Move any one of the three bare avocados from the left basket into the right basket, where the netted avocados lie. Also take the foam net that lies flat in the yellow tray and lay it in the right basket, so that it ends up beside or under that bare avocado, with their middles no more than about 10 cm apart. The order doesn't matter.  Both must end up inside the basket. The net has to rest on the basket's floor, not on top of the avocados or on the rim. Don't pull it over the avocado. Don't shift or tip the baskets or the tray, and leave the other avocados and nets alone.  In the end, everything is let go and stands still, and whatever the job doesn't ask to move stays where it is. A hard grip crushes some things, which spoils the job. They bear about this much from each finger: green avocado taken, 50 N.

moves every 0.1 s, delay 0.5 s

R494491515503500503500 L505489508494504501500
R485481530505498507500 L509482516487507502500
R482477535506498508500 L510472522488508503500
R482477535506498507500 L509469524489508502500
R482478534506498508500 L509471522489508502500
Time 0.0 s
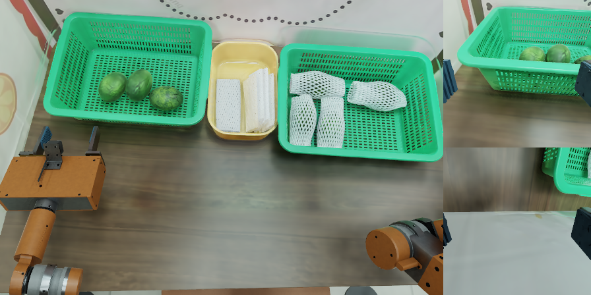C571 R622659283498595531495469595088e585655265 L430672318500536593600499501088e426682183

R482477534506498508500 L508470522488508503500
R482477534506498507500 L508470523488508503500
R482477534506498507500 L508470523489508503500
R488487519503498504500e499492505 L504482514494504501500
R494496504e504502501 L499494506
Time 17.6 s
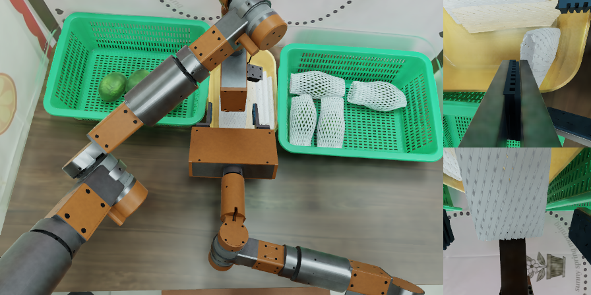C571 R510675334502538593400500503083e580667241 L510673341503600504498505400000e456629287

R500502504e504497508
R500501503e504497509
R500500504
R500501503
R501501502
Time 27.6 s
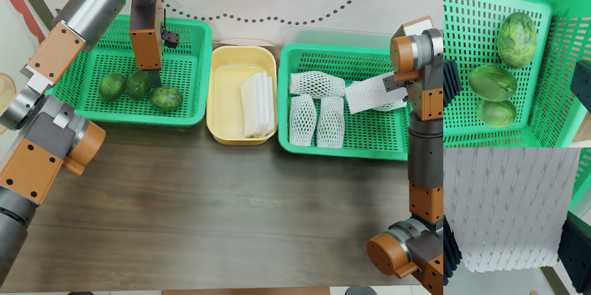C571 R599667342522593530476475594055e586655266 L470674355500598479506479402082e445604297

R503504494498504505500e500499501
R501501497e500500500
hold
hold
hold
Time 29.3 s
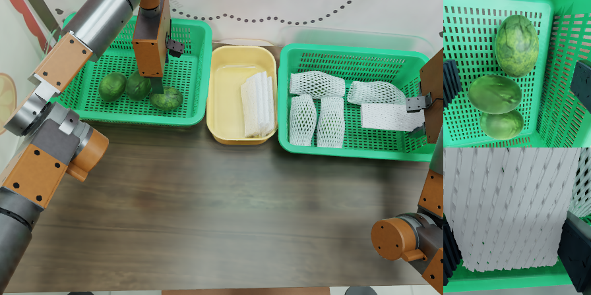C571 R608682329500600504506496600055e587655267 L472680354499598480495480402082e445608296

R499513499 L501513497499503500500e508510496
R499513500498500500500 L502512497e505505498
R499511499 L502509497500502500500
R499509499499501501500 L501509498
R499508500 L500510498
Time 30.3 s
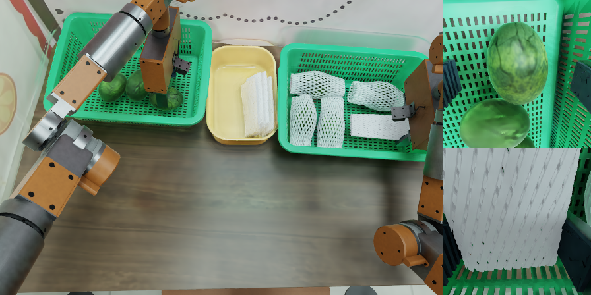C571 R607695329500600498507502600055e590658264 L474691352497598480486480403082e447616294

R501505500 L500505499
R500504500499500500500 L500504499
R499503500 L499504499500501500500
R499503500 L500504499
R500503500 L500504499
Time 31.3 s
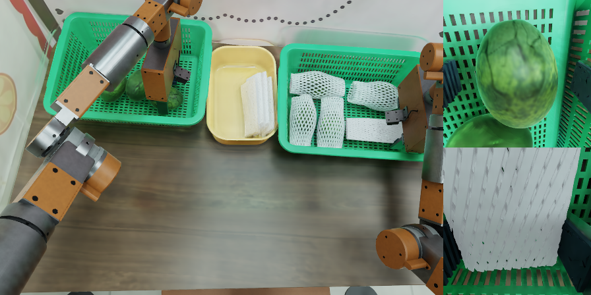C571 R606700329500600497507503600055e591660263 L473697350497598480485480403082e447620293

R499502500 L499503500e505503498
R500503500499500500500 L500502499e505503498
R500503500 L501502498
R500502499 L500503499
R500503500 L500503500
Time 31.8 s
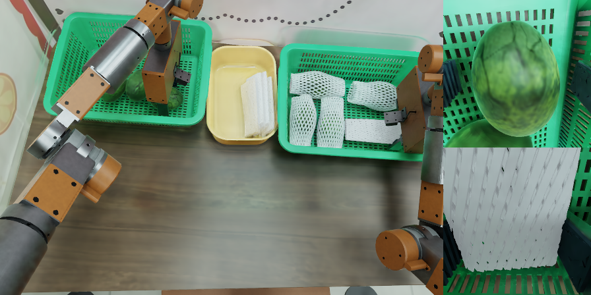C571 R606702329500600497507503600055e591660263 L473698350497598480485480403082e447621292

R499503500 L500502500
R499503499 L500502499
R500502500
hold
R500502500
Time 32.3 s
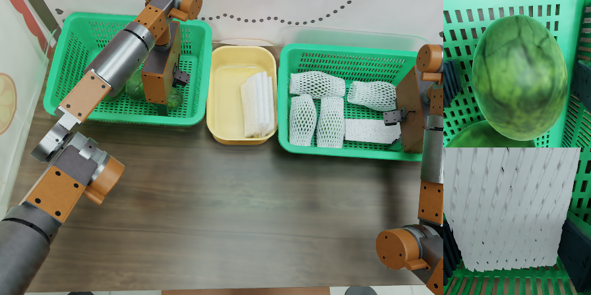C571 R606702329500600496507504600055e591660263 L473700350497598481485480403082e448622292

R499502499
R499502499
R500502500e505502500
hold
R500502500
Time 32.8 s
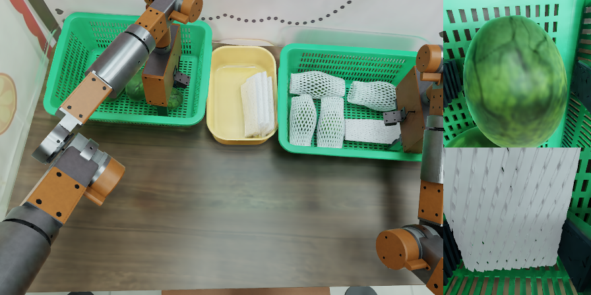C571 R606702329500600496507504600055e592660263 L473701349497598480485480403082e448623291

hold
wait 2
R500500500500500500514 L500500500500501500495
R500500500500500500512 L500500500500501500495
R500500500500500500505 L500500500500500500492
L500500500500500500492
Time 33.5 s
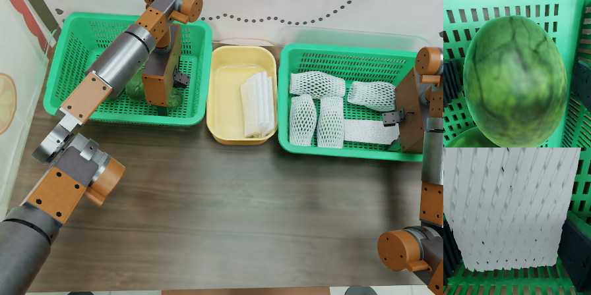C571 R606704329500600496507504600055e593661262 L473701349497598480485480403082e448623291

L500500500500500500492
L500500500500500500492
L500500500500500500492
L500500500500500500492
L500500500500500500492
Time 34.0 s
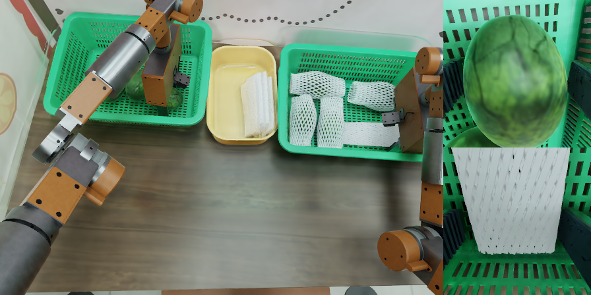C571 R606704329500600496507504600068e593661262 L473701349496598480485480403074e448623291

L500500500500500500492
L500500500500500500492
L500500500500500500492
L500500500500500500495
L500500500500500500495
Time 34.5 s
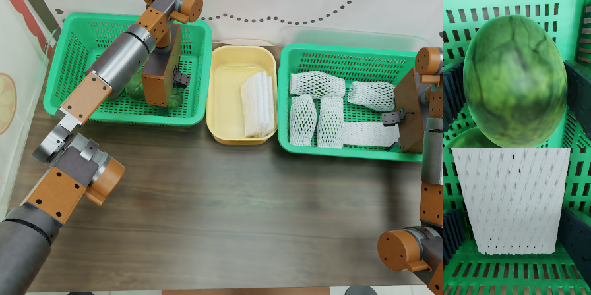C571 R606704329500600496507504600068e593661262 L473701349496598480485480403061e448623291

R500489501 L501481504500500500506
R500479503502500500500 L501462509
R500474504504500500500 L503456510500499499500
R499473501504500500500 L504457509
R498473501505500501500 L507462506500496496500
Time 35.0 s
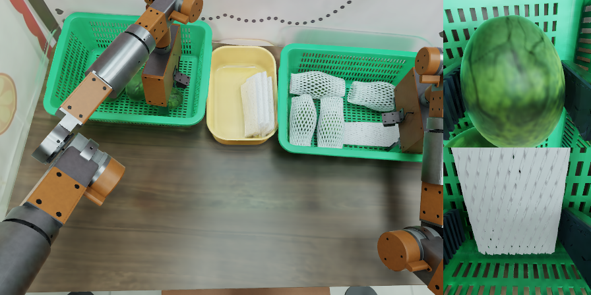C571 R606704329500600496507504600068e592661262 L473701349496598480485479403057e448622292

R498473501505499501500 L510465503500493493500
R498472499505499501507 L513469501500490490500
R497471499506500501507 L515473499500488488500
R496471498506500502507 L515475498500488488500
R496471497506500502505 L515475498499487487500
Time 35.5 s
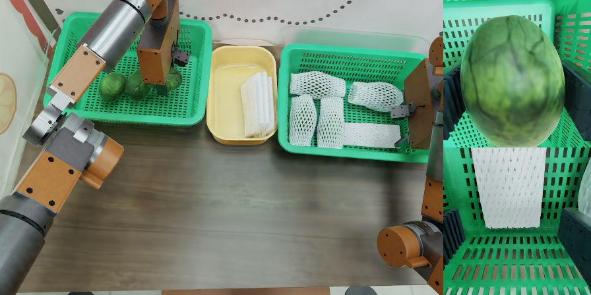C571 R606693329499600500508500600068e592659264 L474682353499598480486480403057e448612295

R496471497507500502507 L516475498499487487500
R496470497507500502505 L516475497500487488500e498519494
R496470497506500502506e502494507 L516476497500487487500e500520493
R496470497506500502505e503493508 L516476497499487486500
R499483499504500501500 L508487498499494493500
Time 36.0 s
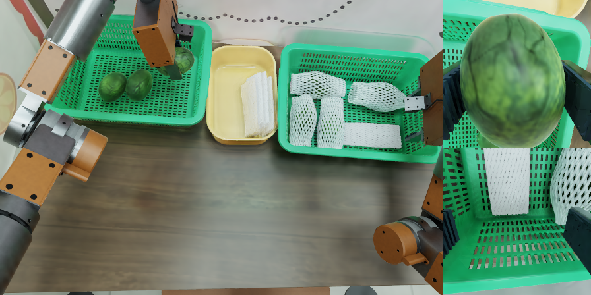C571 R604677328496599510508490599078e589656266 L483666353523596482502481402057e442614294

R500496500 L502499500
L500500500
hold
hold
L503501500500499499500e500502499
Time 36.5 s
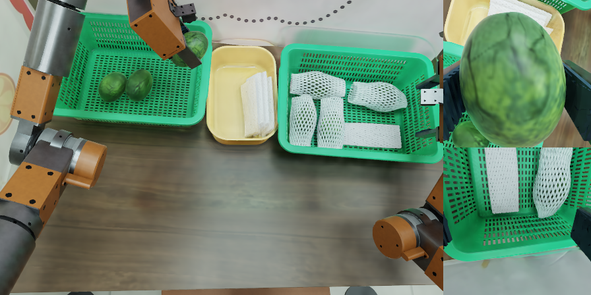C571 R602662326493597521509480598087e588653269 L491653352548587489521477405057e440623291

L511503501500496497500e501507497
L520505502499493494500e503512495
L529506502498490491500e504516493
L537507501496487489500e505522490
L542506500494485486500e506525487
L547503498492484483500e506529484
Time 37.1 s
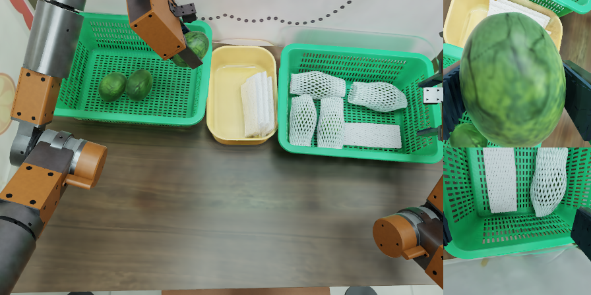C571 R602661326492597522509479597087e588652270 L492653352550586490522476405057e440624291

L548500496489483481500e507531481
L547494494487482479500e507532478
L545488493485482477500e507534476
L541483492482483475500e508533474
L535480491480484474500e508532472
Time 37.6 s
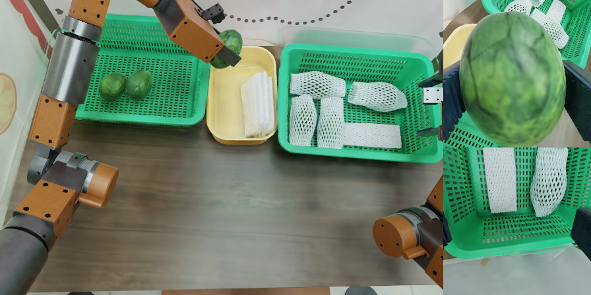C571 R602661326492597522509479597087e588652270 L511655353569573499537464415057e442635286

L527477491479485474500e507530471
L520476492478487475500e507528471
L513476493478489475500e507524472
L506476495479490476500e507522472
L500479496481492479500e506519475
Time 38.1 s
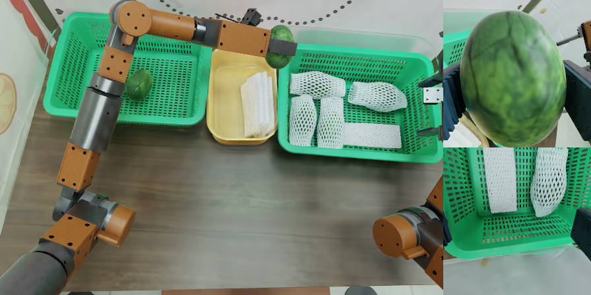C571 R602661326492597522509479597087e588652270 L536647351592537512537426444057e446651274

L498483496484494481500e505515478
L496486497487496485500e504512482
L496490498490497489500e503508487
L497494499494498493500e501505492
L499499499498500498500e500502497
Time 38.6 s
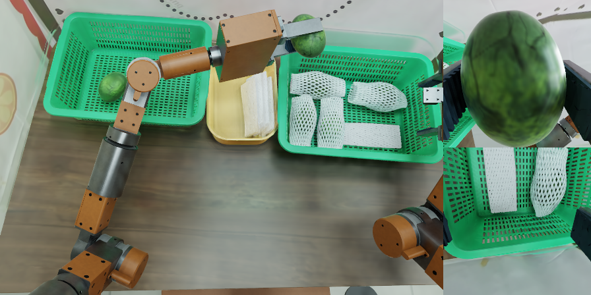C571 R602661326492597522509479597087e588652270 L544633349596498528502401485057e450664259

hold
hold
hold
hold
R498501503501500501500e500501499
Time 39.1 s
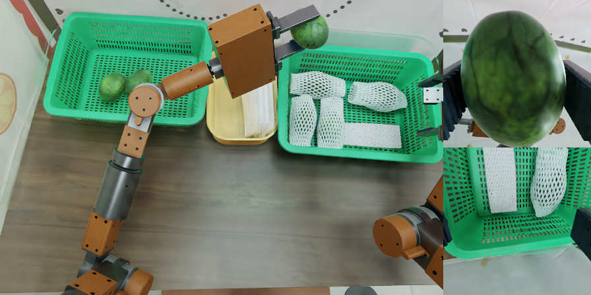C571 R602661326492597522509479597087e588652270 L542627348592483536480402503057e452669252

R492501511505501503500e501504497
R484501520509503508500e502508493
R475500526512504513500e503511490
R467495529514505517500e503513487
R460489527514505522500e504515485
R453481523514505527500e505516483
R449471517512505531500e505517481
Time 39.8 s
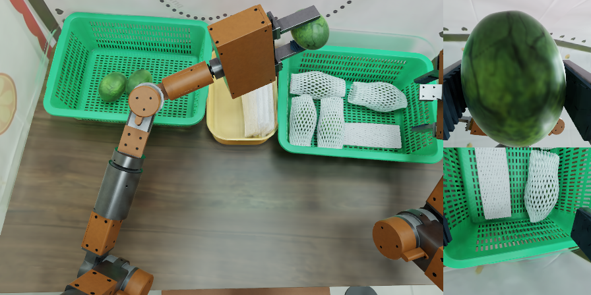C571 R599661330488596527511474596087e588654268 L543627347592483536481402503057e452669252

R450464508509504533500e505516481
R453459500507502534500e505515480
R459456494504501533500e504514482
R467458489501500530500e504511484
R476463487500498525500e503509487
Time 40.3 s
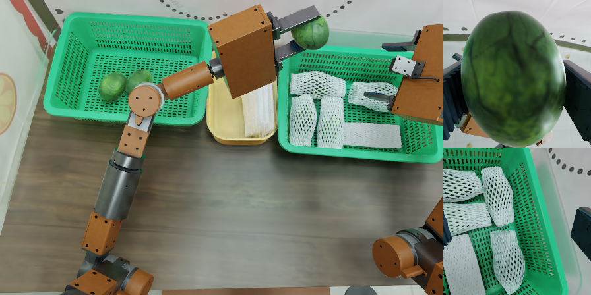C571 R577653345455572553535460585087e591661261 L543627347592483536481402503057e452669252

R484471488499498519500e502507490
R492484493499499511500e501504494
R498495498500500504500e501502497
hold
hold
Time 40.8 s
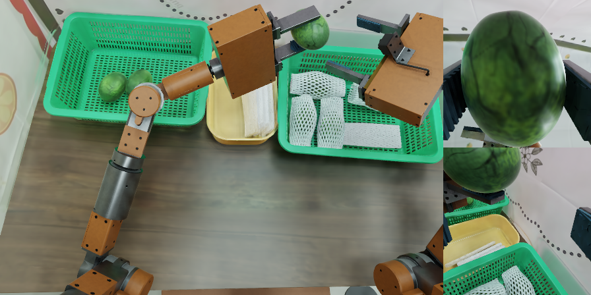C571 R554630343425529559556482581087e593668252 L543627347592483536481402503057e452669252

hold
hold
R497501501 L503499498
R494501503 L506499497
R494501503 L506499496
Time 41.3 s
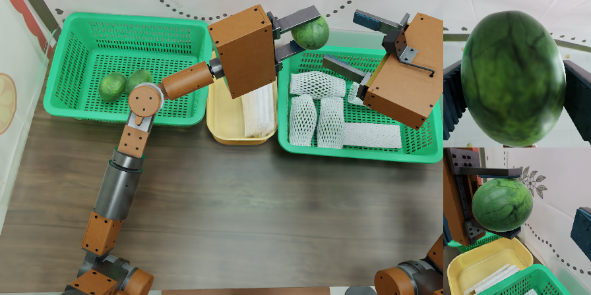C571 R551624340420518558557491582087e593670249 L543627347592483536481402503057e452669252

R495501503 L505499496
R495501503 L505499497
R495501502 L504499498
R496501502 L504499498
R496501502 L504500498
R496501502 L503500498
R497501502 L503499498
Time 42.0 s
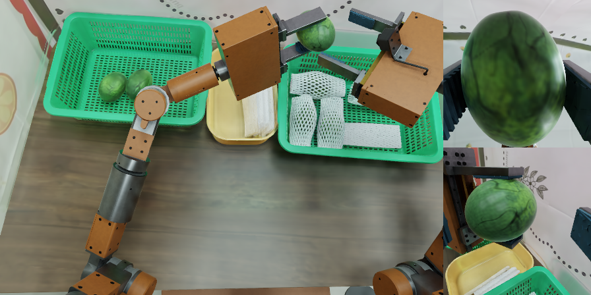C571 R549624341421518558557491581087e593670249 L545626346592483536481402503057e454670251

R497500501 L503499498
R497500501 L502500498
R498501501 L502500499
R498501501 L502500499
R498500501 L502500499
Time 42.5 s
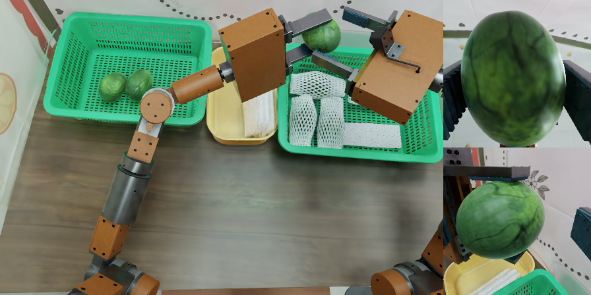C571 R547625342421518558557491581087e591669249 L547626345592483536481402503057e455670250

R498500501 L502499499
R498500501 L502499499
R498500501 L502500499
R498500501 L502500499
R498501501 L502500499
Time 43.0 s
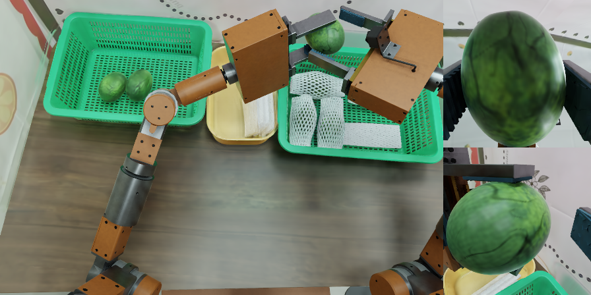C571 R546625343421518558557491581087e591669249 L548626344592483536481402503057e456670250

R497501501 L502499498
R498500501 L502499499
R499500501500500500495 L501500499
R499500501500500500495
R499500500500500500492
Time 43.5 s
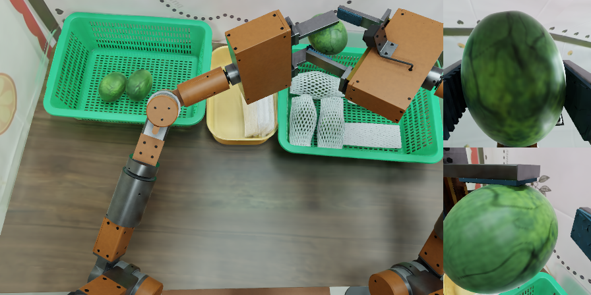C571 R545626344421518558557491581087e590669249 L549626344592483536481402503057e457670250

R500500500500500500492
R500500500500500500492e505501501
R500500500500500500492
R500501500500500500492
R500500500500500500492
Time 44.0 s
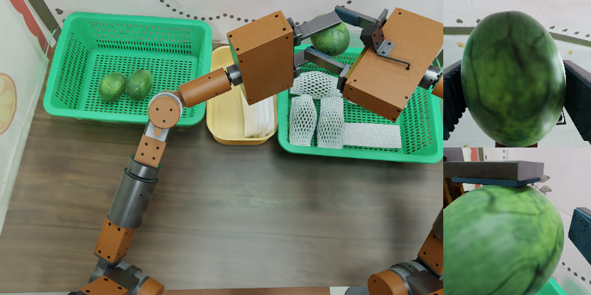C571 R544626344421518558557491581082e590669249 L550625343592483536480402503057e457670249

R500500500500500500492
R500500500500500500492
R500500500500500500492
R500500500500500500492
R500500500500500500495
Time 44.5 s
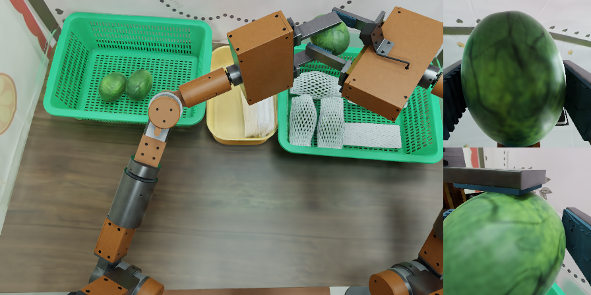C571 R544625344421518558557491581068e591669249 L550625343592483536480402503057e457670249

R500500500500500500495
R500500500500500500506
hold
hold
hold
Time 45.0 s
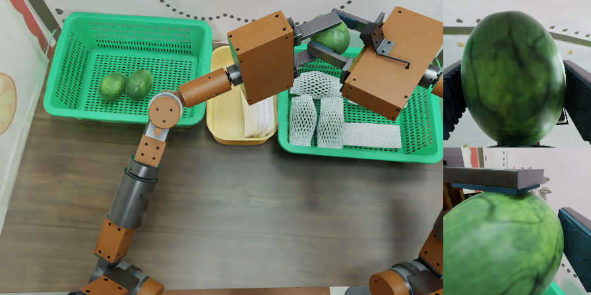C571 R544625344421518558557491581063e591669249 L550625343592483536480402503057e457670249

L500500501500500500532
L500500500500500500532
L500500500500500500522
L500501500500500500510
hold
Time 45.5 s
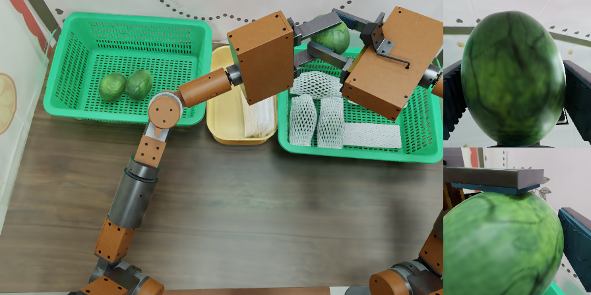C571 R544625344421518558557491581063e591669249 L550625343592483536480402503057e457670249

hold
hold
R503499501 L497501499
R506499502 L494501498
R506499502 L493501498
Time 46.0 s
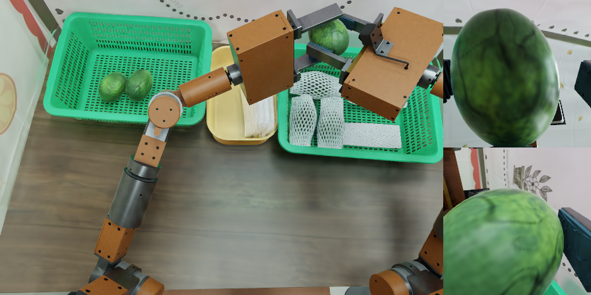C571 R544626344421518558557491581063e591669249 L550625343592483536480402503088e457670249

R506499502 L494501498
R505499502 L495502498
R504499502 L495502498
R504499502 L495501499
R504499502 L496501499
R504499501 L497501498
R503499501 L497501498
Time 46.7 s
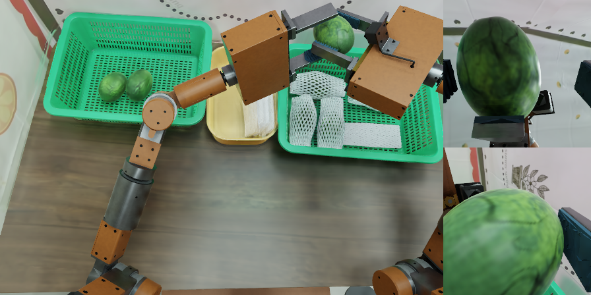C571 R546626345420519558557491582063e593669250 L547624343591482536480402502088e456671249

R503499501 L497501499
R503500501 L497501499
R502500501 L497500499
R502500501e496498502 L498501500
R502499501e496497502 L498501500
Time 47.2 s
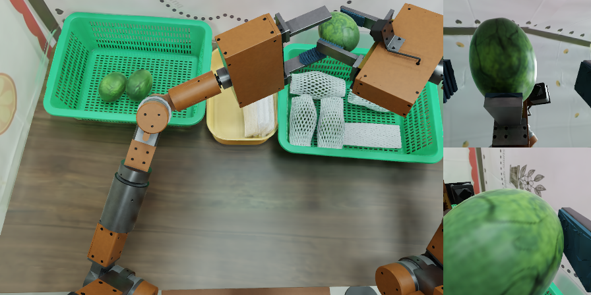C571 R548625346420519558557491582063e594669251 L545625342591482536480402502088e454671248

R502498501 L498501499
R502499501 L498501499
R502500501 L498500499
R502500501 L498500499
R502499501 L497501499
